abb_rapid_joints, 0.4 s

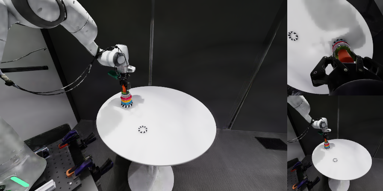R joints 10 30 7 -103 -5 134 26, 623 191 140, -1 0 -100, 9 100 0, 66. Camera 198 -488 544, 59 64 -49, 73 -68 0
MoveAbsJ [10.2,30.5,7.5,-103.5,-4.7,133.8,25.9], vmax, fine, tool0;
g_MoveTo 65.6;

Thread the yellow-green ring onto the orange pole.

MoveAbsJ [10.5,30.2,7.3,-103.6,-4.6,133.6,25.9], vmax, fine, tool0;
g_MoveTo 25.8;
